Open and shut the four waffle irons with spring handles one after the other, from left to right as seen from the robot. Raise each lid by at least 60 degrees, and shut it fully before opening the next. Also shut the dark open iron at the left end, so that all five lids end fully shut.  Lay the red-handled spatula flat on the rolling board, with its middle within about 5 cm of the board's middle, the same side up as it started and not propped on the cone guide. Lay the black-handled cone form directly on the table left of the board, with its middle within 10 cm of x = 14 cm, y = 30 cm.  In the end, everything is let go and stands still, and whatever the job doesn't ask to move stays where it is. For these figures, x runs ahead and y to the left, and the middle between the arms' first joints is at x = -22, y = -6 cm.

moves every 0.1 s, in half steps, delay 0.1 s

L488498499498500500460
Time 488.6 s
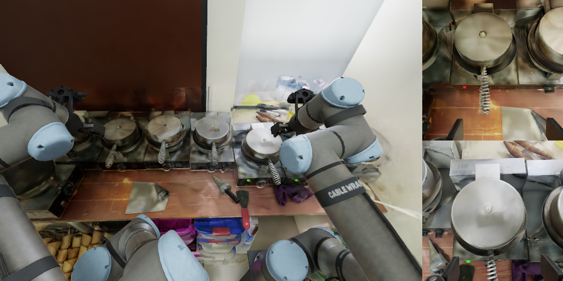C545 R573623380497588547600501505088 L391619371497587549600502504088

L474494498498498502460
L436486494494498503460
L403478489489496505490
L361470483485494507460
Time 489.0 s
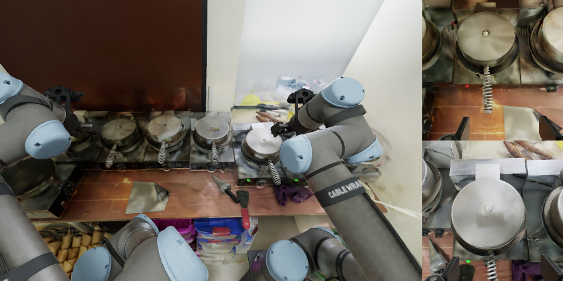C545 R573623380497588547600501505088 L388619370496588547600502504068

L327464477481494508469
L306460473481494508481
L292458470481496508481
L284456467481496506489
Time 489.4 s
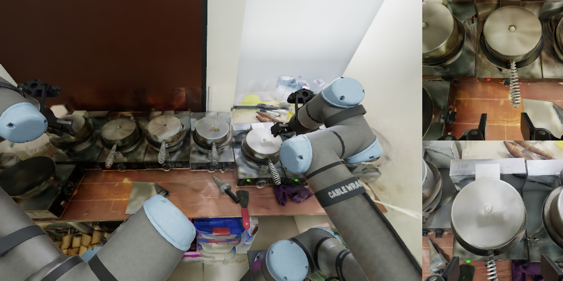C545 R573623380497588547600501505088 L369615368492591541600506506036

L280456467483498506500
L278456465483498506500
L278456465485500507500
L279458463487502505500
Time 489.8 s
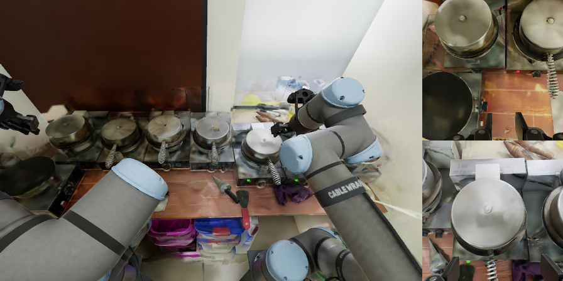C545 R573623380497588547600501505088 L343609364489593534599509507029

L279458463487502505500
L279460463489502505500
L279462463489504507500
L279466463491504507500
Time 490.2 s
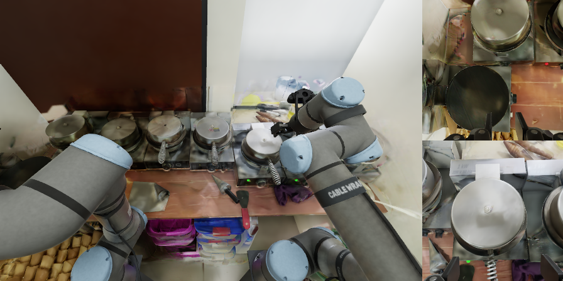C545 R573623380497588547600501505088 L317604360487595530599511506029

L279470463491504507500
L278476465493504509500
L276482464495504510500
L290492470495504512500
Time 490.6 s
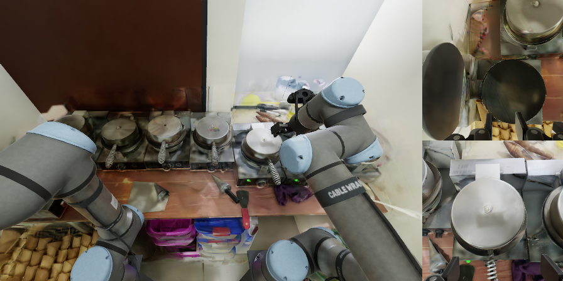C545 R573623380497588547600501505088 L290600356485595526599515504029

L306500473497504512500
L349518485499504510500
L388534497499502506500
L430532501
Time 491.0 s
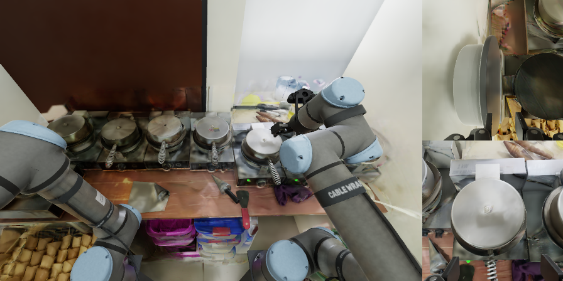C545 R573623380497588547600501505088 L267600353481595525598519502029

L459524504
L480514504
L490508503
L494504501
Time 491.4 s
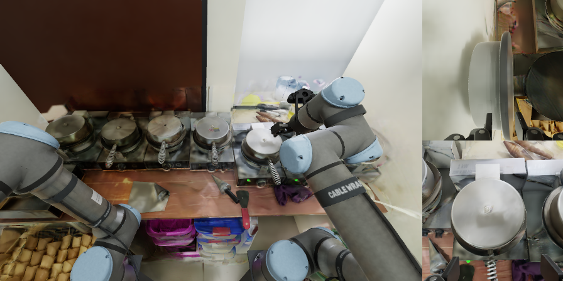C545 R573623380497588547600501505088 L261604353480595525598520502029

hold
hold
hold
hold
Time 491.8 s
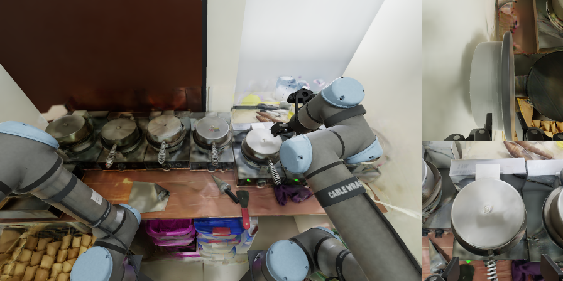C545 R573623380497588547600501505088 L260604353480595525598520502029

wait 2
L500514504
L499528508
L498550516
L500564520
L510564519500500504491
L520564518499500508491
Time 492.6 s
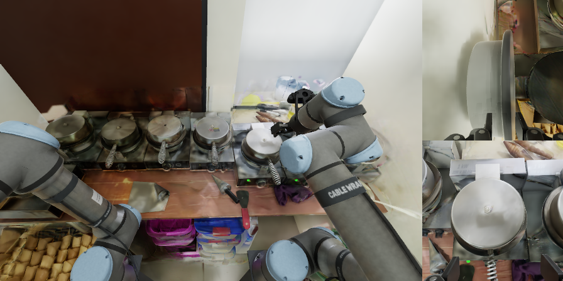C545 R573623380497588547600501505088 L259609355480595525598520502029

L565544510500500524491
L606526502500500540490
L641528499501500554500
L663536498500500562500
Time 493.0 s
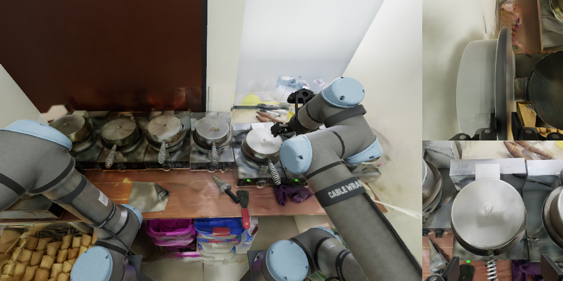C545 R573623380497588547600501505088 L265615357472593525596528502020

L669552498500500566500
L669564498499498568500
L659578497499498568500
L651588496499498568500
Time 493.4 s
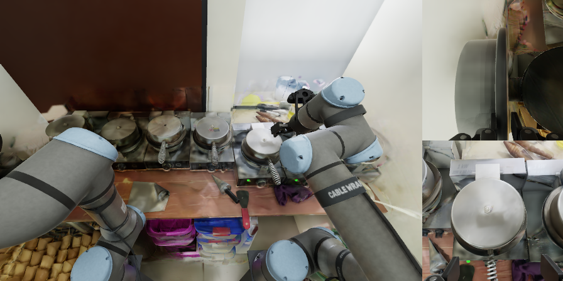C545 R573623380497588547600501505088 L284621357449582525585553501019

L635596497500500564500
L623600496500500562500
L607602496500500558500
L593600497501500554500
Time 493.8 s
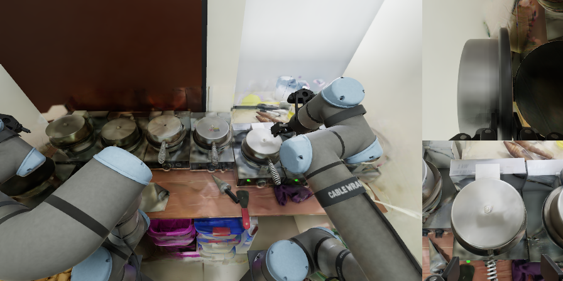C545 R573623380497588547600501505088 L300632357428565524567574501019

L579598498501500550500
L569596497499500548500
L557594497500500544500
L549592497500500542500
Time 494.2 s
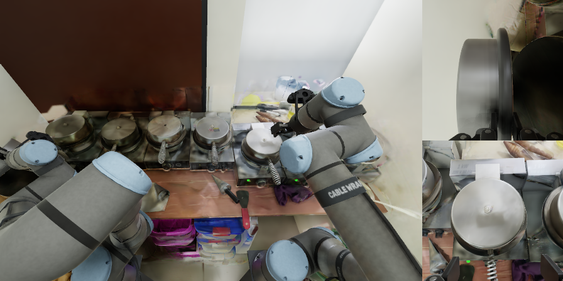C545 R573623380497588547600501505088 L310645357416548525550587501019

L540590498500500540500
L534588497498500538500
L528586499499500536500
L524586498499500534500
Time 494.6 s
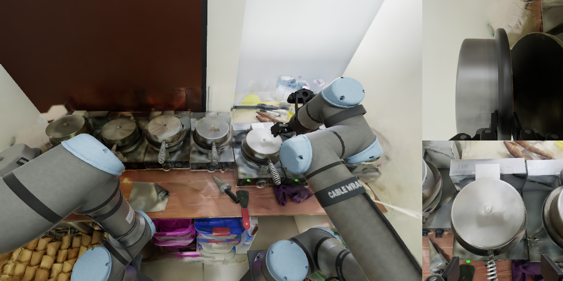C545 R573623380497588547600501505088 L315656357409533524534594501019

L514578499499500532500
L508568503499500528500
L504548502500500520500
L502530500501500512500
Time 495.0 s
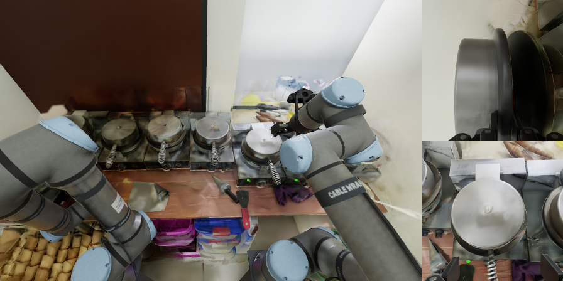C545 R573623380497588547600501505088 L316666357405521524522598500019

L500516500501500508500
L500506500
hold
hold
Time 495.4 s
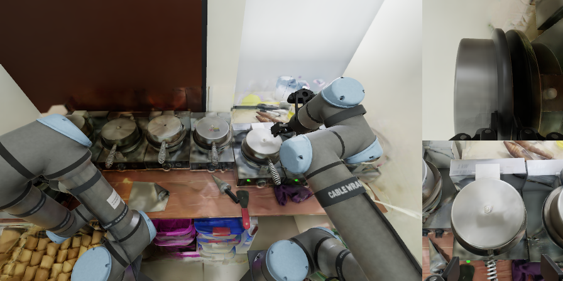C545 R573623380497588547600501505088 L317669357405517524518598500019

hold
hold
hold
hold
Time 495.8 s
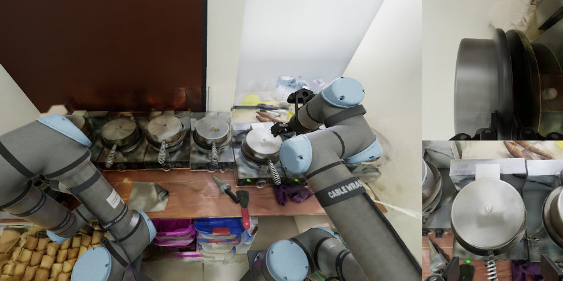C545 R573623380497588547600501505088 L317669357404517524517599500019

L508498497
L517498494
L533498489
L548498483
L575498475500500496540
L595496469502502496540
L606510484509508471540
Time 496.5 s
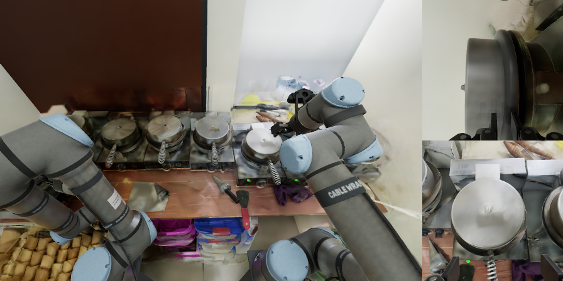C545 R573623380497588547600501505088 L322669355404517524517599500019

L608522500517516445540
L590534521523518426538
L575542533529520412522
L563538538531518407509
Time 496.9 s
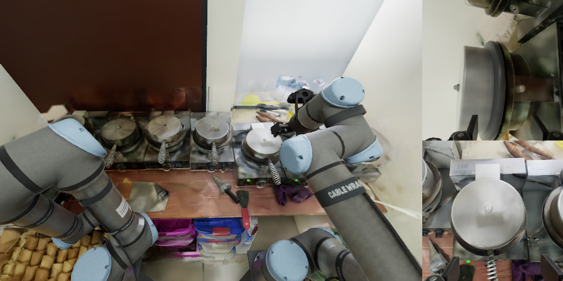C545 R573623380497588547600501505088 L333670356410531531534594504059

L558532542531516403510
L558520542534514397500
L560510544535514391500
L564502542533512383500
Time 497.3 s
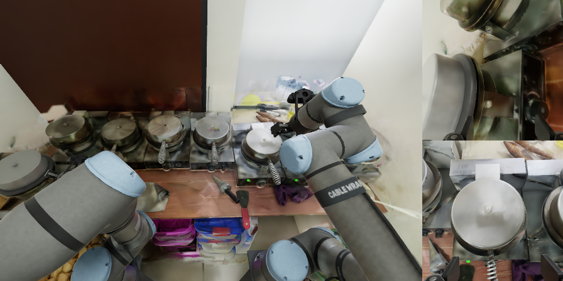C545 R573623380497588547600501505088 L339674361429557542566575511069

L566496541534512375500
L569488537533510369500
L569482535533508363500
L571474531535506361500
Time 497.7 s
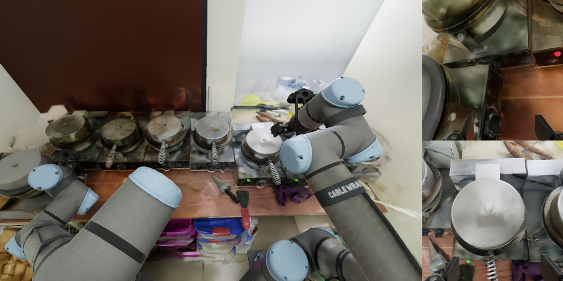C545 R573623380497588547600501505088 L345676365461576552592538513069

L571466531538504359500
L574464529540502359500
L574464527539500361500
L572466527539498365500
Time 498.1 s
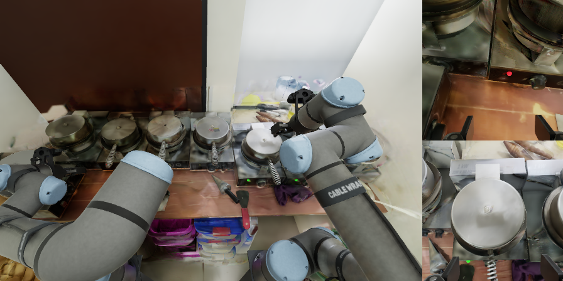C545 R573623380497588547600501505088 L353674369507577563598482511069

L570470527537498369500
L569474531534498373500
L569480533532498373500
L572486543528496376500
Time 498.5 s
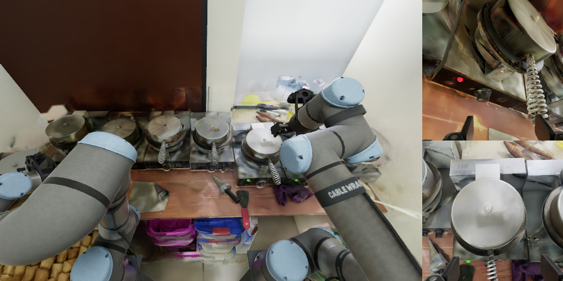C545 R573623380497588547600501505088 L362671372544552573573432504069

L575492551522496380500
L592506569513496405500
L609518583507498428500
L603520580502498462476
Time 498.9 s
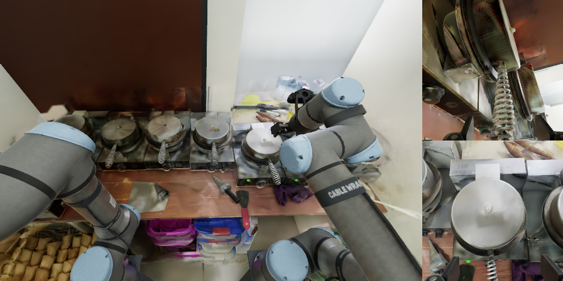C545 R573623380497588547600501505088 L371671378561518577534406496069

L596520571499500488476
L568514549500500500476
L545506530
L527500515500500502488
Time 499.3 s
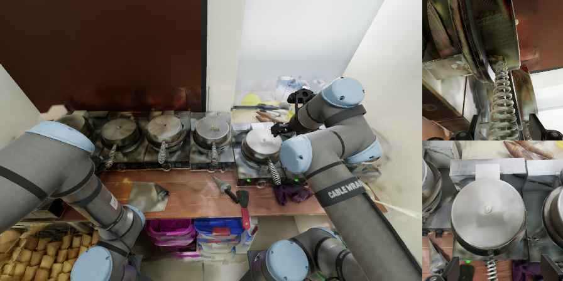C545 R573623380497588547600501505088 L382674387562512577524403495050

L515498508
L510498503
L506498501
L504498500
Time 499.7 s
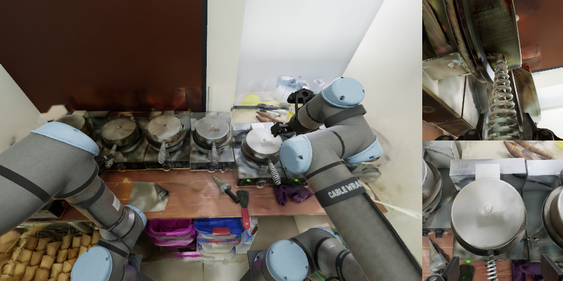C545 R573623380497588547600501505088 L384674389562512577525403495044

hold
hold
hold
hold
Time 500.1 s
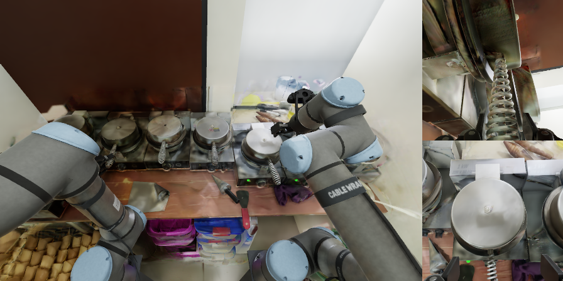C545 R573623380497588547600501505088 L384674389562512577525403496044

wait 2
L498488500496500502500
L498476500492500501500
L500440504480500500500
L501408508468500499500
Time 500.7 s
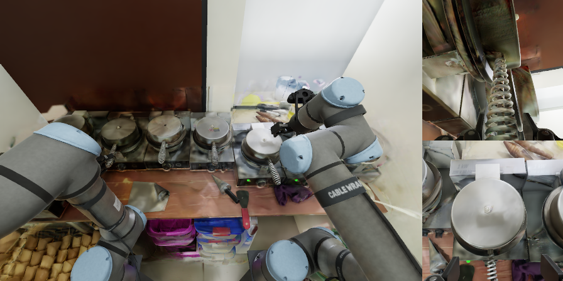C545 R573623380497588547600501505088 L384673389562513577524403497045

L502366520454498500500
L503332530442496498500
L503308551434496500500
L502294566428496499500
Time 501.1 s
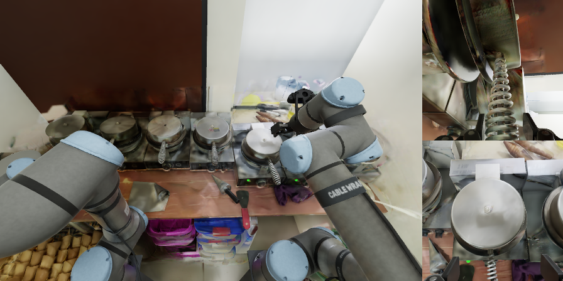C545 R573623380497588547600501505088 L384659391562526574523404514045

L502294589424496499500
L500298606422496499500
L500310627422498499500
L498322642420498498500
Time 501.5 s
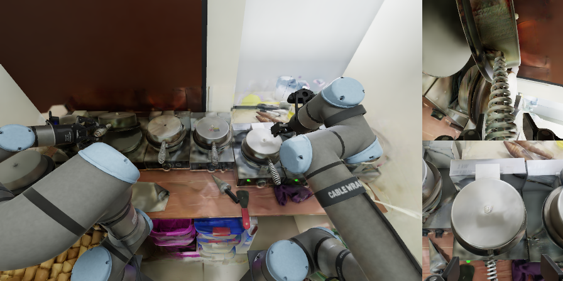C545 R573623380497588547600501505088 L384635400563547562522413544045

L499340657420498498500
L500356667420500498500
L499382661428500497500
L499404653434500498500
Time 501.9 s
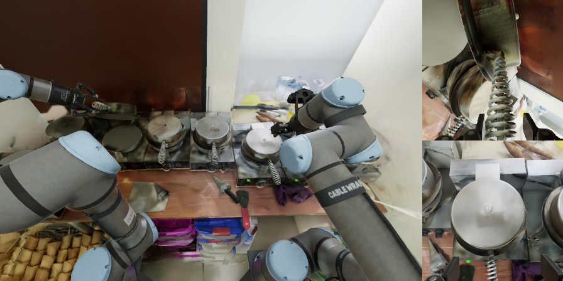C545 R573623380497588547600501505088 L383615418563564543521432570045

L496430626450500497500
L492448602460500498500
L493468568474500498500
L496482542486500499500
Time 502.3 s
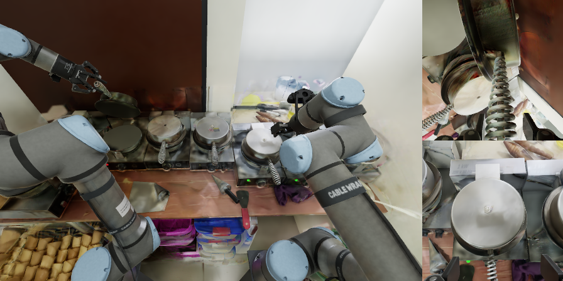C545 R573623380497588547600501505088 L382605434564572527521450584045

L498492524492500499500
L499498512
L499500508
L500500504
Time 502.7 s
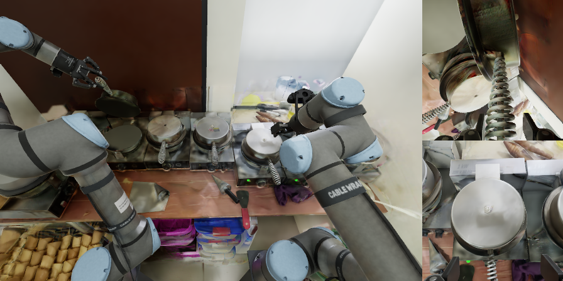C545 R573623380497588547600501505088 L382603438565573523520454586045

hold
hold
hold
hold
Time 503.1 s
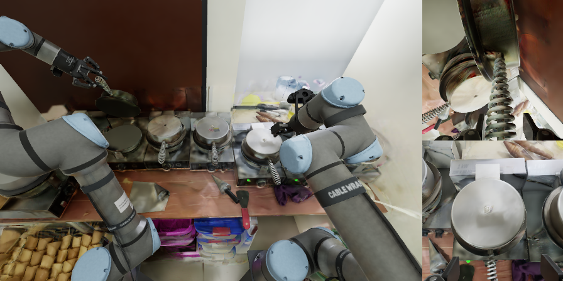C545 R573623380497588547600501505088 L382603438565573523520454587045

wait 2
L501506488506500501500
L502510476510500501500
L506528440524500502500
L507546410534500501500
L512576375550500503500
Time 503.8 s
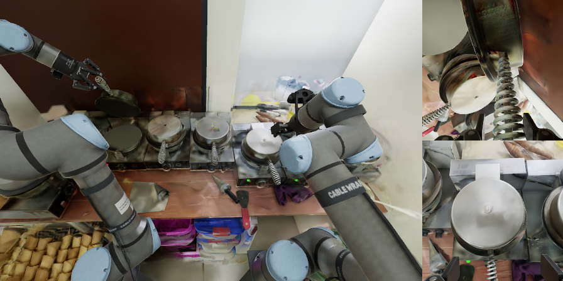C545 R573623380497588547600501505088 L382605435565572526521451585045

L515600347562500504500
L514626335572500505500
L514642331580498508500
L511660340582498508500
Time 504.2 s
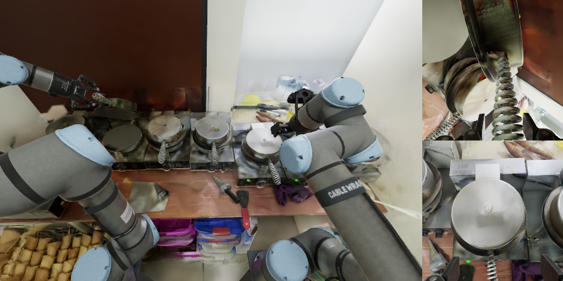C545 R573623380497588547600501505088 L383615419564564542521432571045

L510672352584496508500
L508684370584496506500
L507692384584496506500
L507696404582496506500
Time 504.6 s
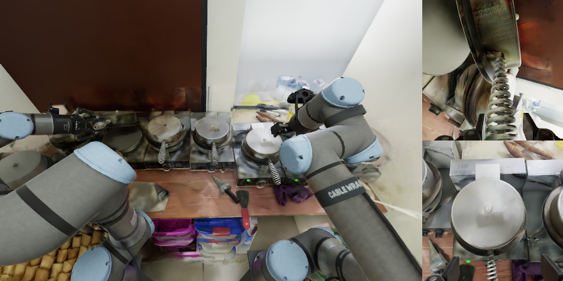C545 R573623380497588547600501505088 L384635401563547562523413544045

L506696420580496506500
L503676444570498505500
L502658462560500502500
L500626478546500500500
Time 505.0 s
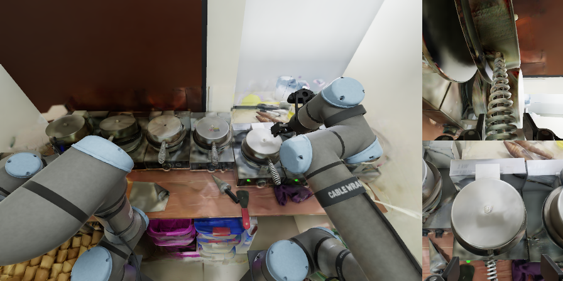C545 R573623380497588547600501505088 L384659391562526574524404513045

L499600490534502499500
L498566496522502500500
L498540498514502499500
L498520500506500501500
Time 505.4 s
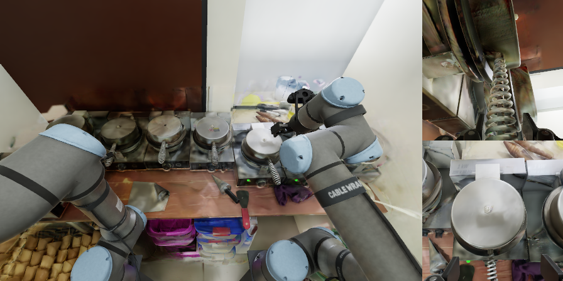C545 R573623380497588547600501505088 L385672389562514577525403498045

L498510500
hold
hold
hold
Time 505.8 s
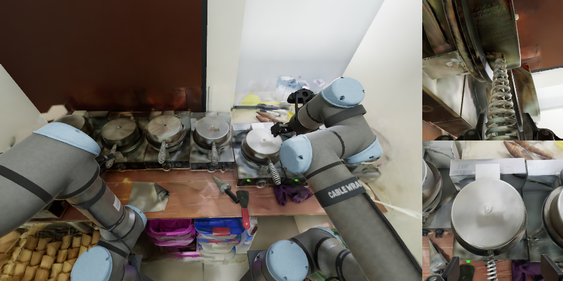C545 R573623380497588547600501505088 L384674389562512577525403496045

hold
hold
L497498486500500500524
L495498473500500500524
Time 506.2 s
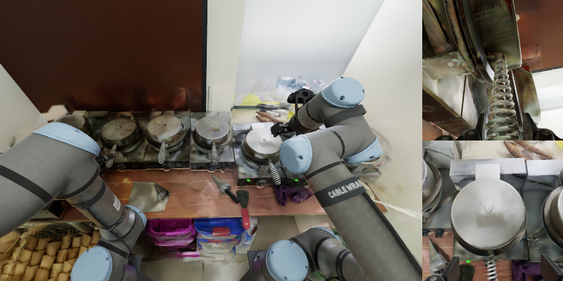C545 R573623380497588547600501505088 L384674389562513577525403496045

L490496441500502500524
L486496412502502500524
L515502391498506500512
L544508376494512499500
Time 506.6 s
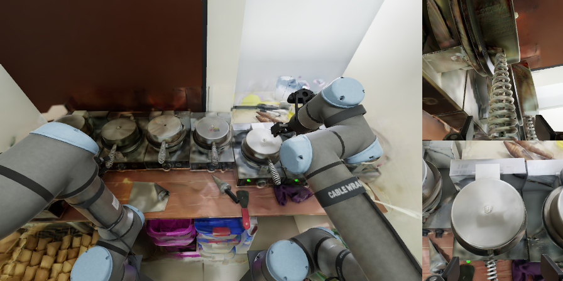C545 R573623380497588547600501505088 L383674383562513577525403496069

L600496403487522505500
L647482434485530509500
L679458479485536515500
L698440513486538519500
